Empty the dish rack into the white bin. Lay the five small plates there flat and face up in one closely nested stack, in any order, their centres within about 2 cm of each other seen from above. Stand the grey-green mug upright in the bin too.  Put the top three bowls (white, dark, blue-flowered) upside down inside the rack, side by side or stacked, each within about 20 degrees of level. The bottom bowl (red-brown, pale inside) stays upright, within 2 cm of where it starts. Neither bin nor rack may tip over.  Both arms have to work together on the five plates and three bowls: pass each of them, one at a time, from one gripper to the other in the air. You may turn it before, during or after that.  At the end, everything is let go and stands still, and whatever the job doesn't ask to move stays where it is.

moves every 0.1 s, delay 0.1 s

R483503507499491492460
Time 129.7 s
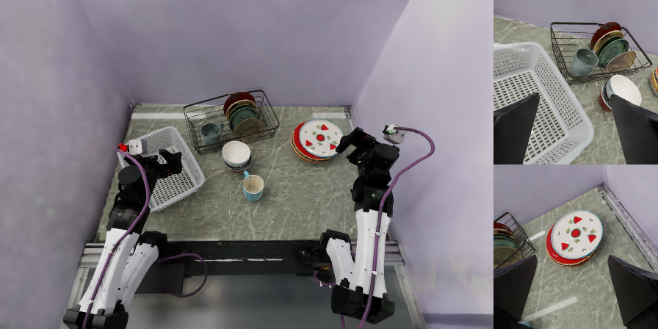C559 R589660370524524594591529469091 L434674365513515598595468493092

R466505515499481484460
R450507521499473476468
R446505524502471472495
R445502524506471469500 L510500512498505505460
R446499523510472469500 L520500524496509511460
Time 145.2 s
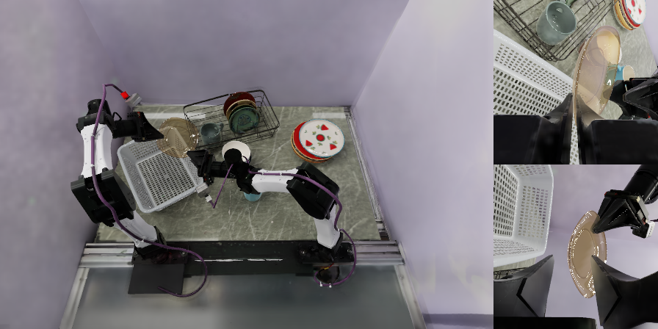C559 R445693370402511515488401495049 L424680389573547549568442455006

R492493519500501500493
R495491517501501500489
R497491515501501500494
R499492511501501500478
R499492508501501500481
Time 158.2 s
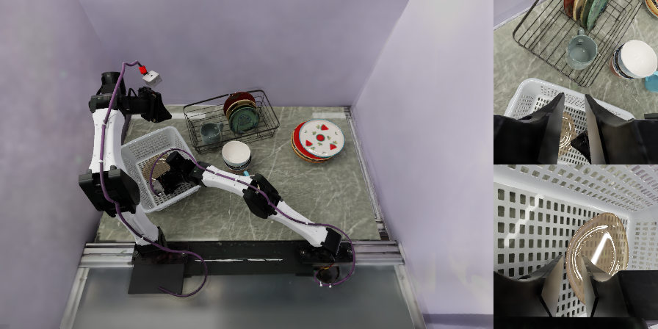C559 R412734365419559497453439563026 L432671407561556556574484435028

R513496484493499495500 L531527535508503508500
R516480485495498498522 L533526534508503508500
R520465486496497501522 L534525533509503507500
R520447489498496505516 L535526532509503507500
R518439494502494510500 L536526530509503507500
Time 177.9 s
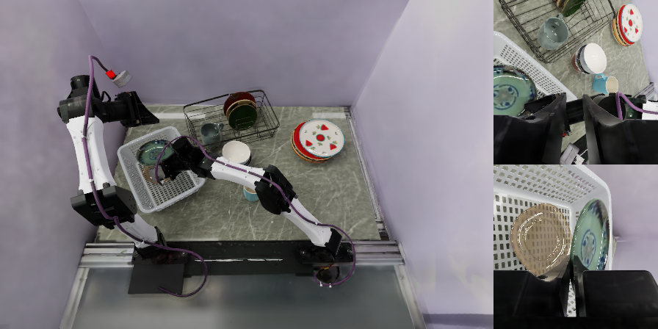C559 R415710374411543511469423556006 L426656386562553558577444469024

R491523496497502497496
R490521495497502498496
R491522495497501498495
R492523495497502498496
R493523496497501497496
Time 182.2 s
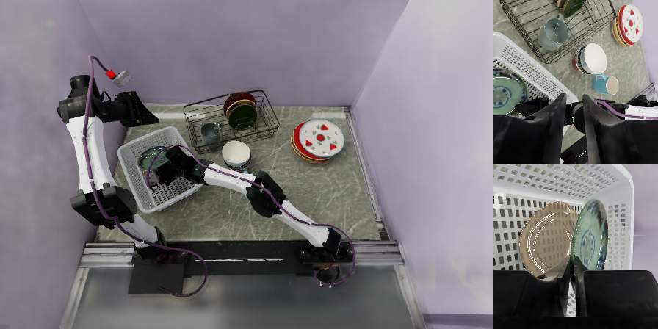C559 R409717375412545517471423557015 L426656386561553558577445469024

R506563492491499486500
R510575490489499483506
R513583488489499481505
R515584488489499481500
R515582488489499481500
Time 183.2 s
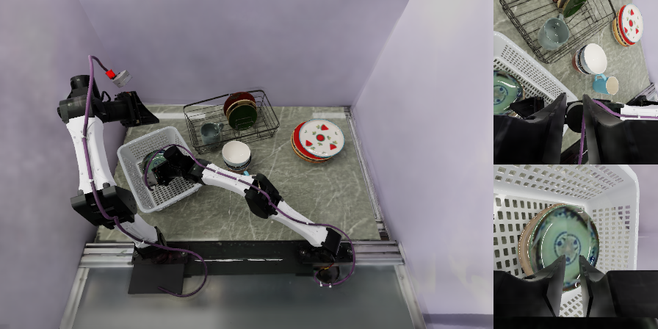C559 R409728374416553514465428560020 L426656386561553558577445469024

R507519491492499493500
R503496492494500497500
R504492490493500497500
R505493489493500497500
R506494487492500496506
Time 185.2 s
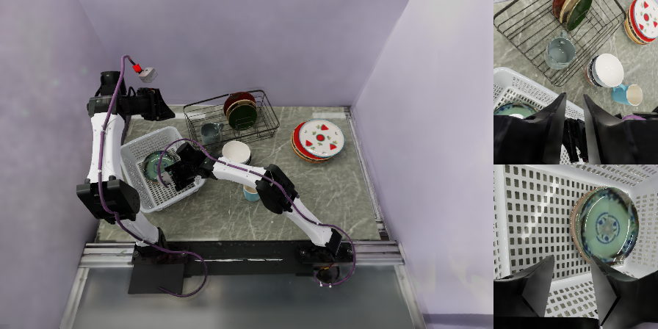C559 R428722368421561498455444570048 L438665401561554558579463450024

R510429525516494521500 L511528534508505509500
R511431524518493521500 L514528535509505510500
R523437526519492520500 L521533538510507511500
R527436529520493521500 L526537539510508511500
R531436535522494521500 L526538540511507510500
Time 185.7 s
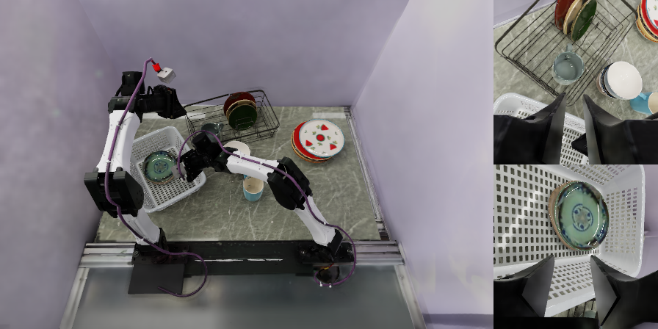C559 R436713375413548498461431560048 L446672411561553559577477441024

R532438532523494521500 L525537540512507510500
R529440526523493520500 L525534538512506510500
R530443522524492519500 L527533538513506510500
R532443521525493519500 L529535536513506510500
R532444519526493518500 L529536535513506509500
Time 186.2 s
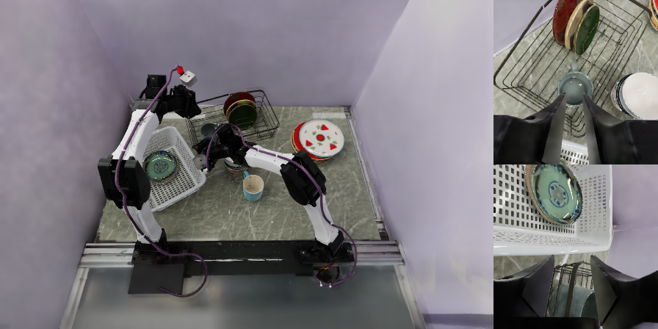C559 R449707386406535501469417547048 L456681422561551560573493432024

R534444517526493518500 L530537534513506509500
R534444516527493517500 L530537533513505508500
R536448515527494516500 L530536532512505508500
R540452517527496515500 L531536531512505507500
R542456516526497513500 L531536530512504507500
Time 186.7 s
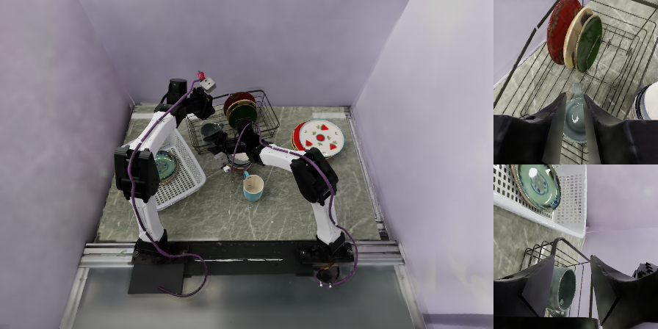C559 R462699391402521500479406527048 L469691431563548562567507426024

R540459513525497512500 L529533529512504506500
R529462507521498510500 L521524523510502505500
R523462503520498509500 L517521521508502504500
R521464501518498508500 L513517520507501503500
R521465502517499507500 L513517521507501503500
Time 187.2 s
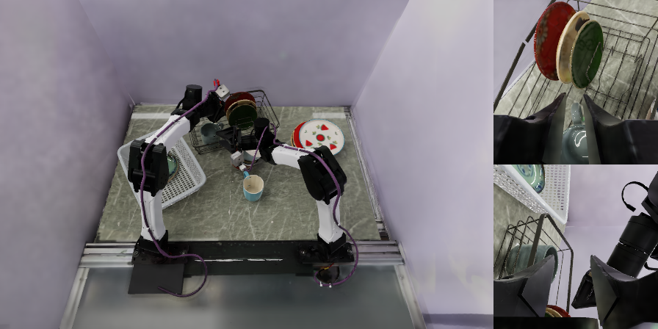C559 R471696394401513499487402512048 L477700437563546562563516424024

R522466504516500506500 L513516519506500502500
R520468504515501505500 L512514517505501502500
R517470503514500505500 L511510515505500502500
R516471502513500505500 L509508515505500502500
R515473502512500505500 L509509514505500502500
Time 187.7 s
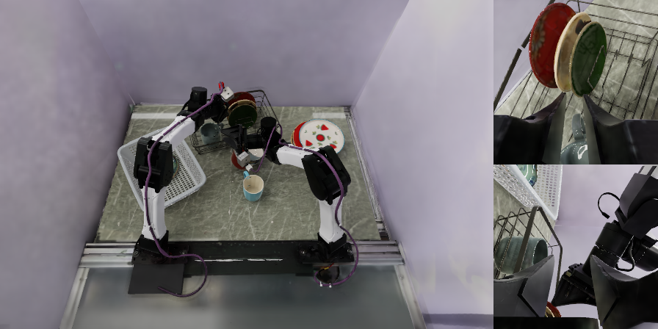C559 R476693395401510499490401503048 L480704440563545563563518424024

R515473501512501504500 L510510513504501502500
R513472500511500504500 L509511513504501501500
R510472499511501504500 L507510511503501501500
R508472499510501504500 L505508509503500501500
R507474499509501504500 L505506508503500501500
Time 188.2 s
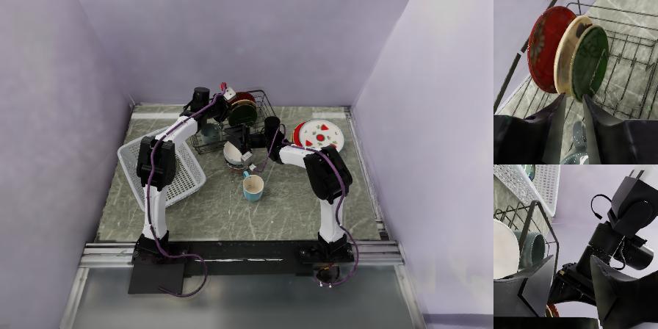C559 R479693396400509499491400500048 L481706442563544564562520424024

R507474500509501503500 L504505508503500501500
R507474500508501503500 L504505507503500501500
R506477500507501503500 L504506507503500501500
R504485500505501502500 L504506506
R501496500 L503505504
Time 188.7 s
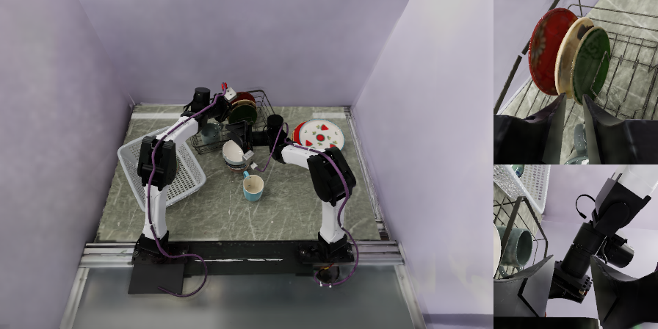C559 R480685395400506500494400492048 L482707443563543564562521425024

R500505501 L501502503
R500506501 L500498501
R500506502 L499496501
R500505502 L499498500
R500505502
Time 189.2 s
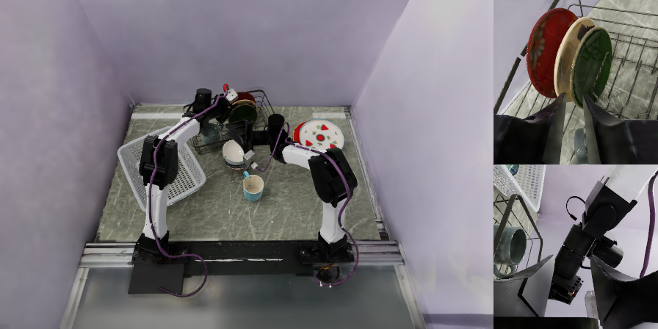C559 R480685395400506500494401491048 L483707444563543565562523425024

R500505502
R500505502
R500505501
R500505501
R499505501
R499504501
R499504501
R499504501
R499504500
R499503500
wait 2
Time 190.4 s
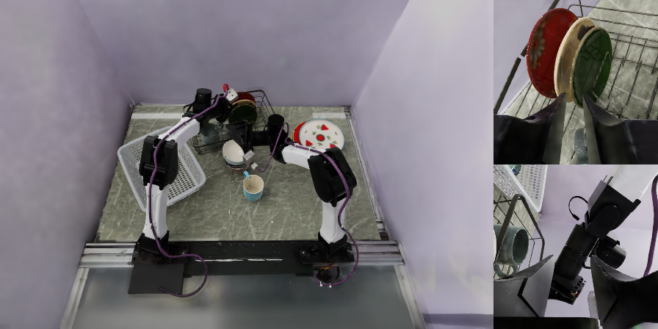C559 R480686396400506500494401492048 L483707444563543565562523425024

hold
L501502501499500501500
L502505503
L503508506498500501500
L504514508497500501500
L506524509496500501500
L507531508495500502500
L508532508495500502500
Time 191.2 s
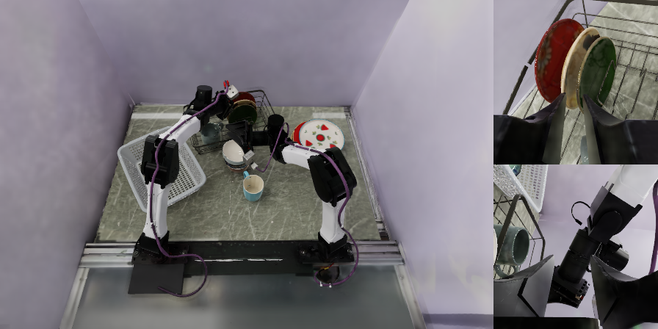C559 R480687396400506500494401492048 L484707447563541566562523425024

L509529508496500501500
L509524508497500501500
L507522508
L505519508
L504517507
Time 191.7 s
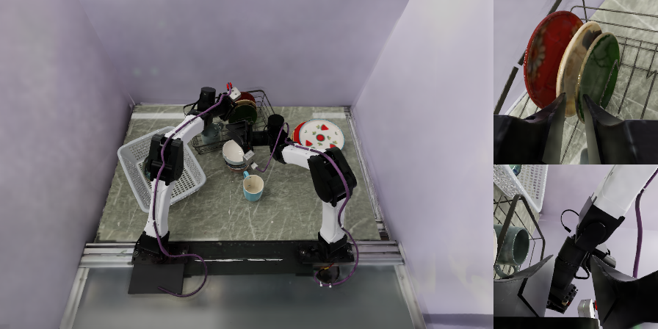C559 R480687396400506500494401492048 L486712451564543564561523424024

L501515505498499501488
L500513503498499501488
L499512501498499501491
L499512501
L499512501
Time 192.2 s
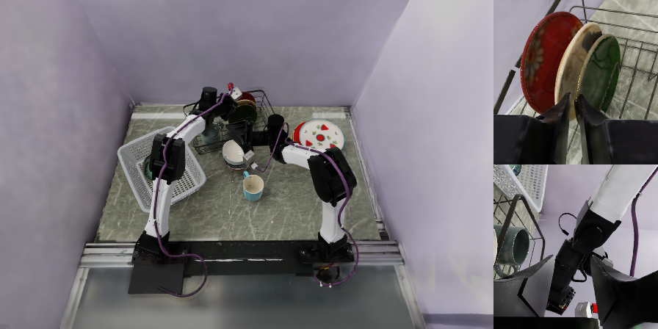C559 R480687396400506500494401492048 L487713452564543564561522424012

L499512501
L499512501498499501488
L499510501498499501488
L499505501499499500494
L499505501499499500495
L499505501499499500495
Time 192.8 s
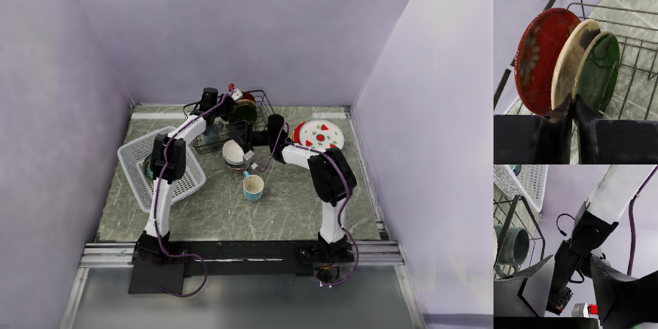C559 R480687396400506500494401492048 L487714451563544564561522424005

L499505500499499500495
L499499501
L499493502500500501495
L499480502502500501495
L498467502504500502495
L498450502507499502495
L497433503510499501495
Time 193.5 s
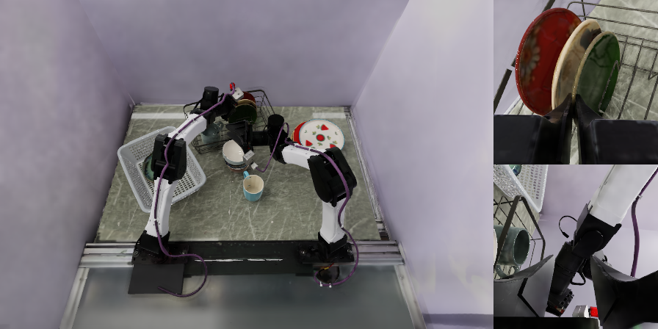C559 R480687396400506500494401492048 L487713452562547563561523424005

L500416499512500500495
L500421499512500499495
L501428499512500497495
L502415494513501497495
L503418494513501497495
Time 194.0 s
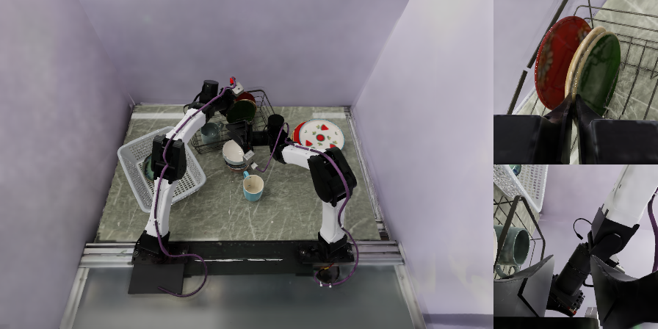C559 R480687396400506500494401492048 L485708452558549564561525425005

L504418494513502496495
L505425494513502495495
L508415486513502495495
L508415486513502494495
L508415486513503494495
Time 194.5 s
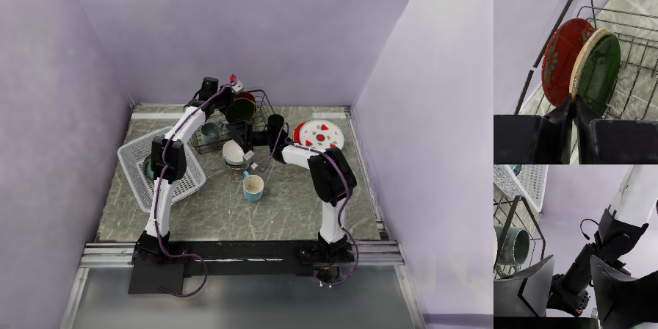C559 R480687396400506500494401492048 L485704452556551565561528426005

L510418487512503493495
L510420488512504492495
L511422489512504492495
L511423489512504491495
L511425489512504491495
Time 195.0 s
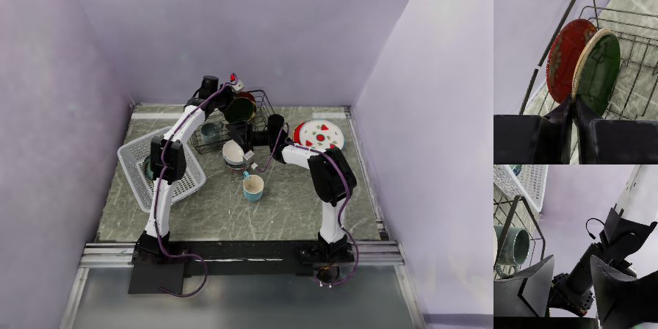C559 R480687396400506500494401492048 L484701452555550566561530427005

L513417481511504492495
L503428474503502491495
L489446471496499491495
L475473477492496494495
L460500481485492495495
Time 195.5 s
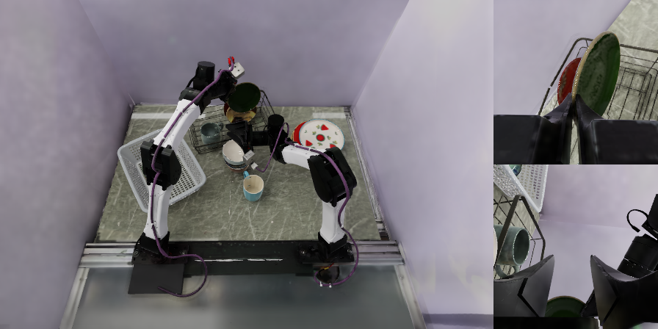C559 R480687396400506500494401492048 L488671441564538566561526426005

L450520483480489495495
L453532488480489497495
L452533486479488495495
L455528484479489493495
L454523479477488491495
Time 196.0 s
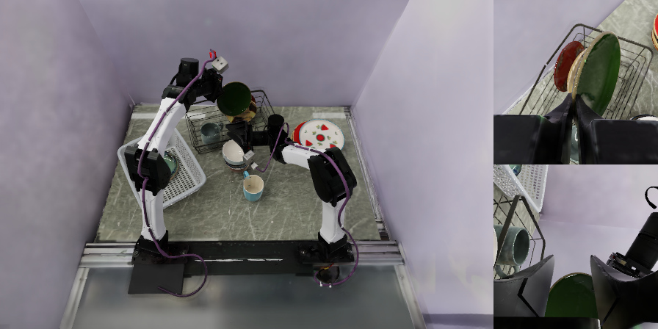C559 R480687396400506500494401492048 L476671434562545565570506429005

L452518478476487490495
L454516479476486489495
L457519478475487488495
L461522478474487488495
L465523479474488488495
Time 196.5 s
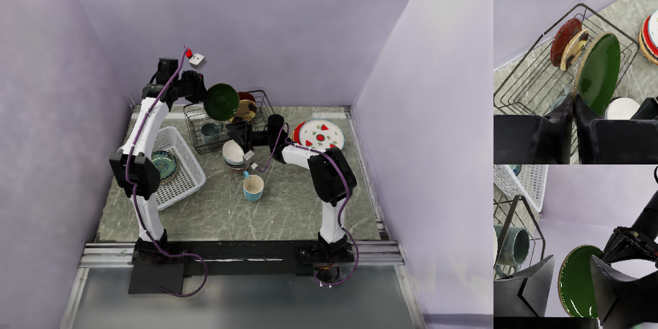C559 R480687396400506500494401492048 L462668426560550563578480441005

L472524483478490491495
L476522484482492493495
L480520485486494495495
L481518485488495496495
L481519487489496497495
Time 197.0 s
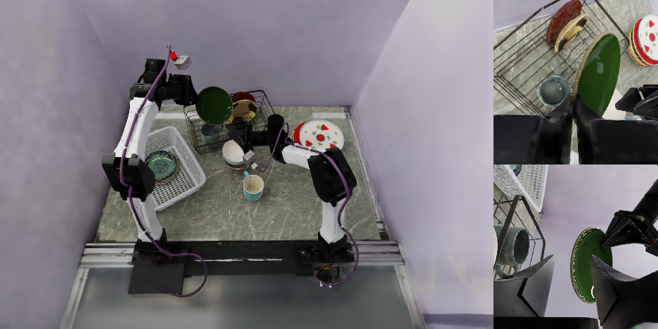C559 R480687396400506500494401492048 L456668420560553560580463453005

L482521490489496498495
L483524492489496499495
L483526492489496499495
L483526491489497499495
L483524493491497499495
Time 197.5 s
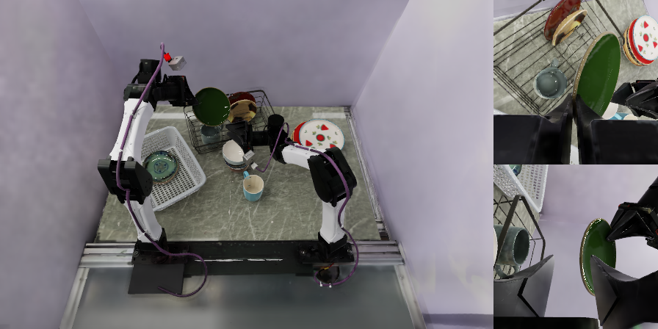C559 R480687396400506500494401492048 L454667417560554559580458457005

L485522495492498499495
L487523497493498500495
L489523498493499500495
L489524499493499501495
L489524499493499501495
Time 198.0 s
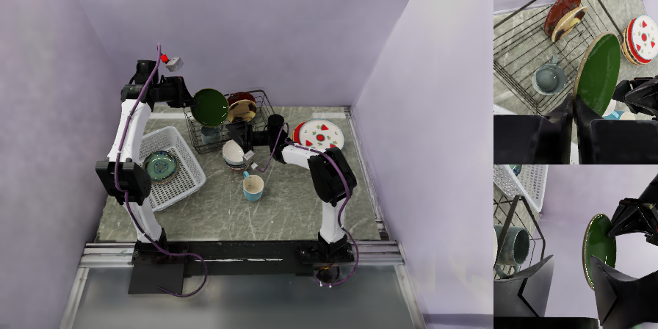C559 R480687396400506500494401492048 L453667416560555559580456459005

L490522500494499501495
L493517501496499501495
L497512501
L500507502
L501504503
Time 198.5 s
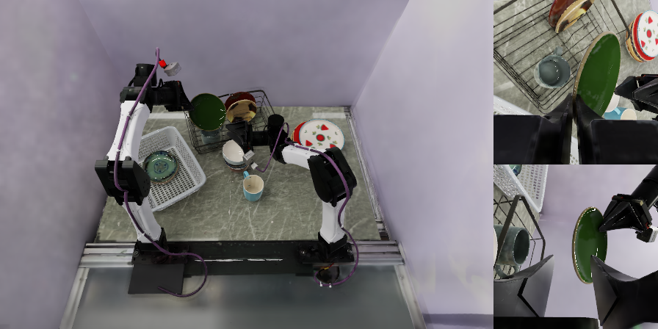C559 R480687396400506500494401492048 L450672415559558556581454463005

L500502503
L501501503
L501501503
L501501503
L501501503
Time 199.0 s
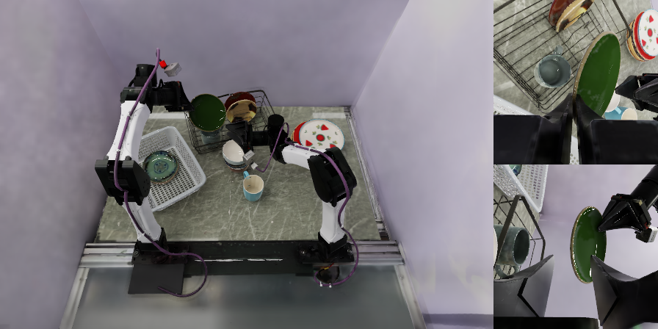C559 R480687396400506500494401492048 L450672415559558556581455462005

L501501503
L501501503
L500501503
L500500502
hold
L500498501
L500498500
L500498500
hold
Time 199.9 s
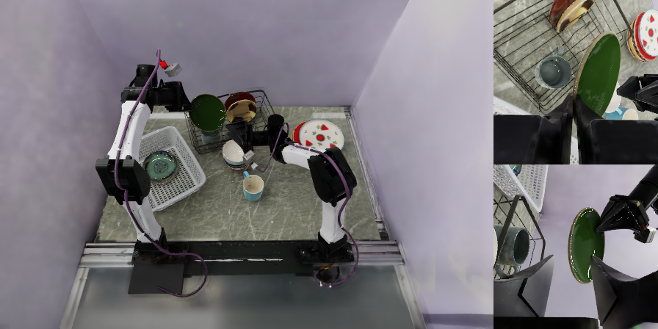C559 R480687396400506500494401492048 L450673416559558556581455462005

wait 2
R497501503499500499500
R493502506
R489504509498500498500
R488505511497500497500
R486505511497500498500
R483503511
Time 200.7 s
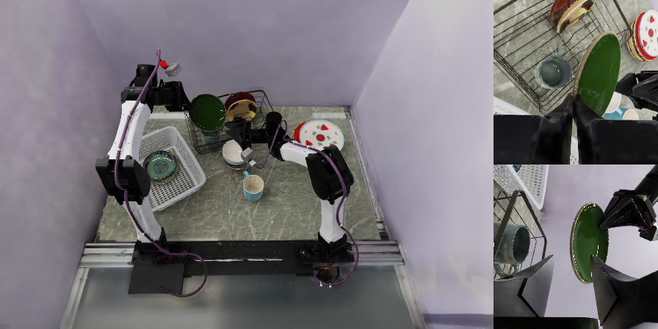C559 R478687400400508501492400495048 L450673416559558556581455462005

R482502510
R482502510
R484501509499499499494
R486500507500499499494
R488501504499499499490
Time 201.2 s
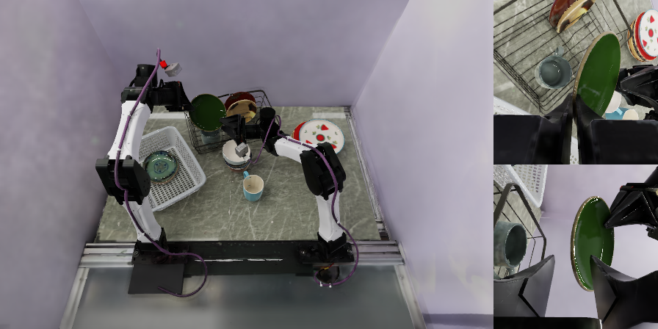C559 R473688405400508501492400495043 L450673416559558556581455462005

R490501502500499499493
R493501499500499499477
R494501498500499500481
R495500497500499500487
R495499497
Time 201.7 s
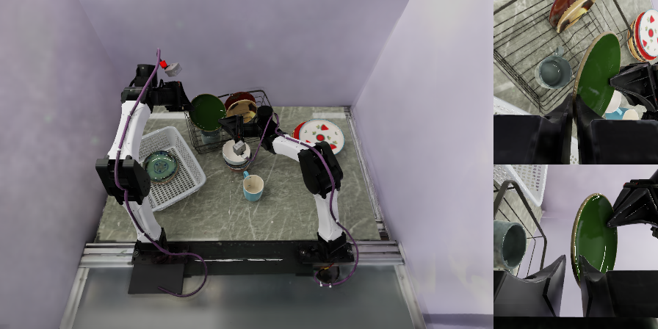C559 R472688406400509501491400496019 L450673416559558556581455462005

R495499497
R495499497
R497499499501499500482
R499499500501500500482
R501500501500500500490
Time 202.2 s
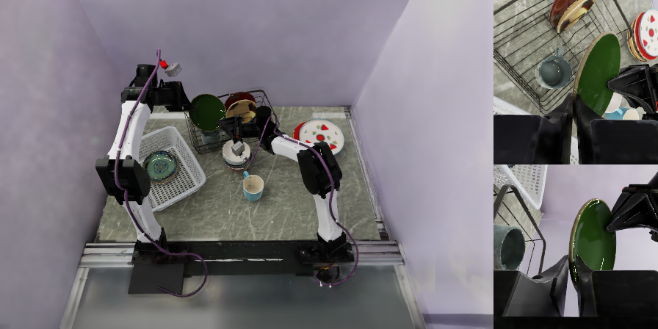C559 R470688405400509500491401495008 L450673416558558557581455462006

R502500501500500500493
R502500501500500500493
R502500501500500500493
R502500501 L501499499500500500519
L501499499500500500519
R501498500500500500494 L500499499500500500517
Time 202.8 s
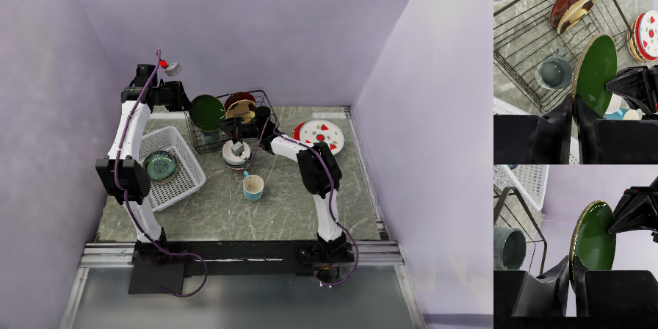C559 R470690405400510499490401497007 L450672416559557557581455462022

R500493500503500501494 L499501498
R500490500504500502494 L499503498
R500490500504500502494 L500503498
R500490500504500502494 L500503498
R500490500504500502494 L497498496
R500490500504500502494 L493493494
R500490500503500502494 L486482490
R500491500503500502494 L479472486
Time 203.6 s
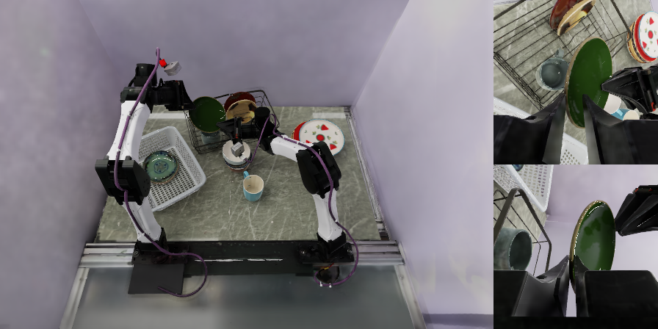C559 R470690405400509499491400497007 L449670416559557558581455462023

R501493499 L473466484
R501495499 L473471483496501501500
R487501495496501498494 L486495487493501501512
R473507491490503496494 L499519493490502501512
R464511489486504495494 L508540498487502501509
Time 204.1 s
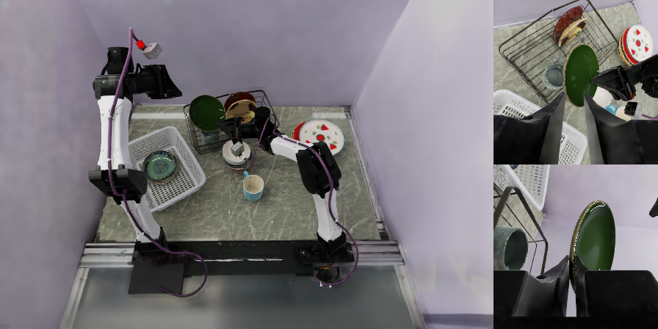C559 R469690406400510502490401497007 L442651411558551563581458459035

R455514484483504494494 L506536501489501501500
R453519483481505493494 L505526501492501501500
R456527486479507491494 L502517503495500501500
R459534489478508489494 L500515503496500501500
R461537488477509488494 L500516503495500501500
